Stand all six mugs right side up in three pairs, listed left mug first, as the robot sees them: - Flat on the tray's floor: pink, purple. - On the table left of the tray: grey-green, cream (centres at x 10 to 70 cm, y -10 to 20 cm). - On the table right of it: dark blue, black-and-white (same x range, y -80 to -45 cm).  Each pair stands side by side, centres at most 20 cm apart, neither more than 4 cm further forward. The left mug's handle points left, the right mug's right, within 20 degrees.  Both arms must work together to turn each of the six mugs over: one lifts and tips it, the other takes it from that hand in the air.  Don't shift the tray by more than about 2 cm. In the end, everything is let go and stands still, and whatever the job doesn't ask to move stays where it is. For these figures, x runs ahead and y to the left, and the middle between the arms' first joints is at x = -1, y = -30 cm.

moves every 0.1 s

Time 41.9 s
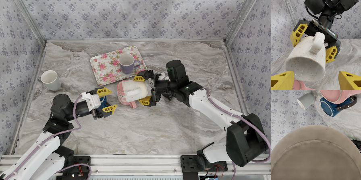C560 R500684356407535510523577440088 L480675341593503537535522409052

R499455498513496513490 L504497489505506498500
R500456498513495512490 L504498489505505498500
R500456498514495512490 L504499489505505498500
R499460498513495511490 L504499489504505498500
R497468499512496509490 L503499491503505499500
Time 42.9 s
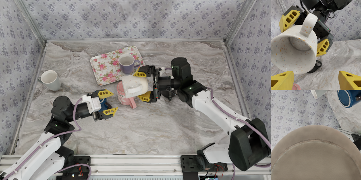C560 R500674355403523509516585450088 L481675338595500532531524408052

R500498503
hold
R500502501
R500503501
R500503501
R500503501
R500503501
R500503501
R500503501
R500503501
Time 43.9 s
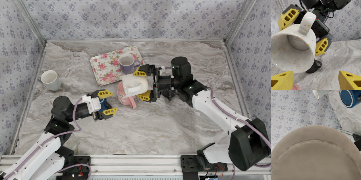C560 R500673356403523509515586451088 L481675338595500532531525408052

R500503501 L503494510503498497500
R500502501 L507487520507496494500
R500502500 L516489522506496494500
R500502500 L524494522503497496500
R500502500 L526491515502499497500
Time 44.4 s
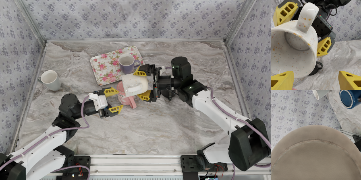C560 R500673356403523510515586451088 L487679342595500531530524408052

R500502499 L526483512504499496500
R500502500 L521479511505499496500
R500502499 L518480510504499496500
R500502499 L513483510503499497500
L510485509503499497500
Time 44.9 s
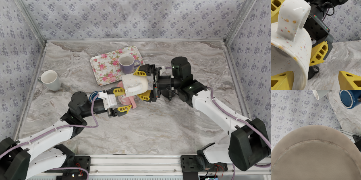C560 R500673356403523510515586451088 L495679342596501528527523406052

L507485508503499497500
L505486507503499497500
L504485507503499497500
L503484507503498497500
L503484507503498497500
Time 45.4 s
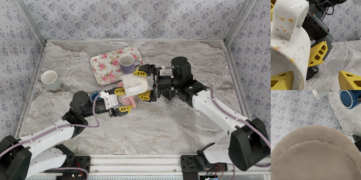C560 R500673356403523510515586451088 L496680342596501527526523406052

L502484507503498497500
L502484507503498497500
L502487507503499497500
L501493505501499498460
L500498503500499499460
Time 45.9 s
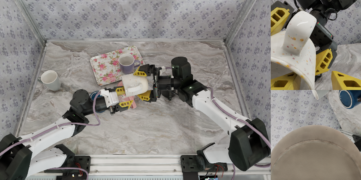C560 R500673356403523510516585450088 L497676344596498529528525407024

L499499501500499499466
L500499499500500499487
L500499498502501500493
R501501502498502500490 L499499499503500500494
R501501502497502500490 L499499500503500500494
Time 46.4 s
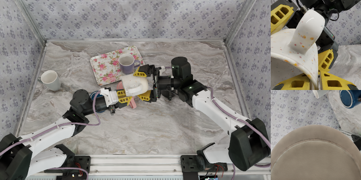C560 R500673355403523509516587453088 L497676344596498529529521407007

R500501502497502500490 L499499499503500500494
R500501501497502500514 L500499499503500500494
R500501501497501500506 L500499499503500500494
R501501501497501500506 L499499500503500500494
L499498499
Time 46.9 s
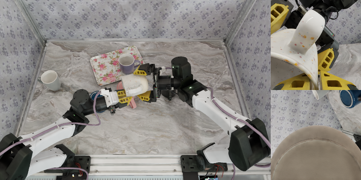C560 R500673356403523510515585449092 L497677344596499529528524407006

R500502499 L499497499
R500502499 L500497499
R500502499 L499497499
R500502499 L499497499
R500502499 L494508498497500502495
L488518498494499506495
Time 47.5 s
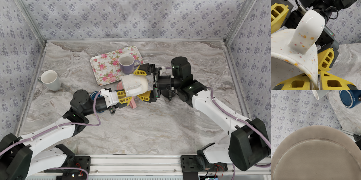C560 R500673356403523510515585450092 L496677344596499529529524407006

R506505492499496498500 L483525513491494511495
R511509485496493497500 L479530528488488516495
R526511489496498494500 L479533544485484520495
R538512493496503492500 L480527553485482522495
R536513508497508486500 L478520560487481524495
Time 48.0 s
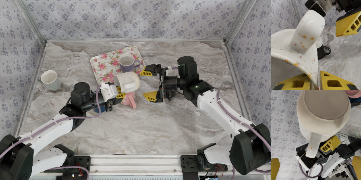C560 R508674357405528513518585451093 L489688357588523543540517410006

R527517519498509480500 L474519560488481525495
R506523526498507473500 L468522553486483527495
R493533530498505468500 L464526546485485528495
R484546525497502464500 L459528537483487529495
R482551517497500462500 L456528531482489529495
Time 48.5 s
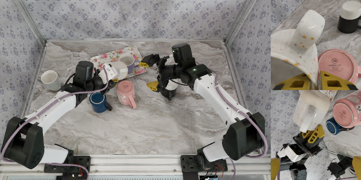C560 R506676369417552522539581456093 L477696378564555554554518418006

R485551511498498462500 L452527522480491529495
R489549509499497461500 L449526516479492529495
R493547505500495461500 L446524506477494529495
R496547502501494461500 L445523499475496528495
R499546497502493461500 L443520490473498528495
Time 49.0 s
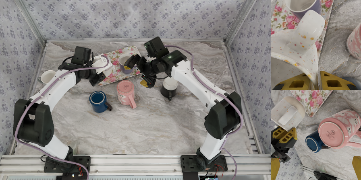C560 R497686375441578522570563466093 L459705388535583545557519420006

R502545495502492461500 L442518484471499527495
R504543494502491461500 L441514477469500526495
R506541493502490461500 L441511471467501524495
R507538491503489461500 L444508472469501521495
R509536489503488461500 L448506473471502519495
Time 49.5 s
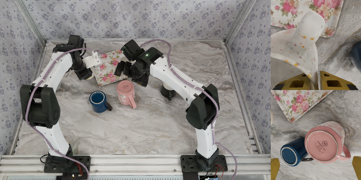C560 R491695375469592525592536483093 L439708391509597523554515417006

R507533488503488463500 L457509477475501514495
R505531488503488466500 L466512481479500510495
R505528488502490470500 L478516475481500507495
R505526488501491474500 L487517469482500504495
R507522489499494479500 L493512469484500503495
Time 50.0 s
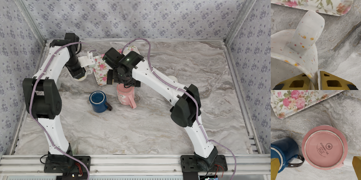C560 R485700374488594531599513500093 L430712392500599514552512415006

R508520490499496482500 L494509469484499502495
R511519491498499485500 L494508470485499502495
R513518492497500487500 L495507471485499502495
R513518492496501488500 L494507471485499502495
R512518493496501489500 L494507471485499502495
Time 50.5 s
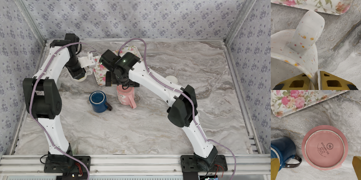C560 R484700373492594532600508503093 L430713391500599512552511415006

R512518493496501489500 L495507472486499502495
R512519492496501489500 L496505474487499501495
R511516492496501491500 L497503478490499501495
R508510493497500493500 L498501482492499500495
R506504495498500496500 L499501486494500500495
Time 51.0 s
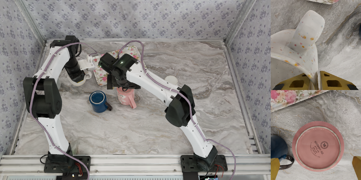C560 R487704372500596530600500503093 L428714387498600504552504415006

R503502497 L500500490495500500495
L500500493497500500495
L501500496
hold
R499499501
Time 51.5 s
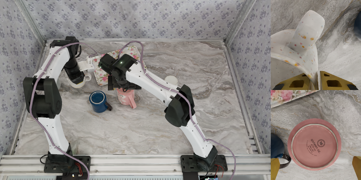C560 R488705371502596529600497503093 L428714385498600501552502415006

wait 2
R495506505501501504500 L501503503501499500495
R491513510502501506500 L502506506502497500495
R493522511502501506500 L502511506501496500495
R494525512502501505500 L503516505501496500495
R496524512501501505500 L504518505500496500495
R496520513502500506500 L504518505500496499495
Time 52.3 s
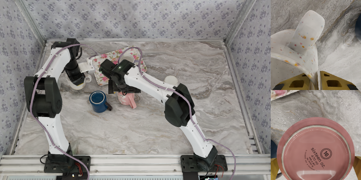C560 R487714372503596528600496503093 L428717384498600499554500416006

R498519512501501505500 L503515506501497499495
R501518511500501504500 L503513505501497499495
R499511510501500504500 L504509504
R499511508500500503500 L504506505
R499509506 L503505505502498499526
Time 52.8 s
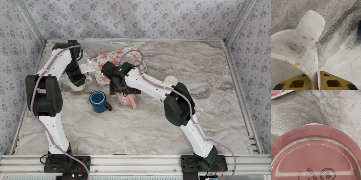C560 R488719373503596528600497502093 L428720384498600498556499417009

R499508505 L503504505502499500526
R500508504500499501500 L503500496498498500520
R501508504 L503495487494497499500
R501507503500499501460 L506480498499493497500
R500505502500499501460 L510466510505489496500
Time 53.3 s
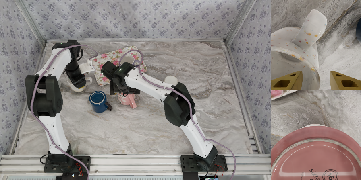C560 R488719374502596528600497502086 L428718385498600498559499419031

R502504500499499500460 L515460518512484493500
R504504499499499499460 L521463515514481489500
R505498498498499499460 L527468508514479486500
R505491497 L531466511517478483500
R495474501502497509490 L533467511518477481500
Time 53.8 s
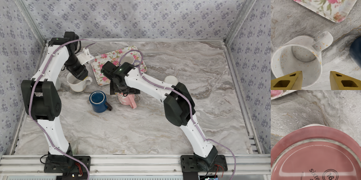C560 R488719373502596528600497502086 L433707389505599513576505436031

R483457505505495517490 L534470512517476478500
R484444502508492526490 L534471511517476476508
R487432498510491533490 L535470511517477475508
R493425496513490539490 L536467509517478473511
R492423500515490543490 L537464510517479471508
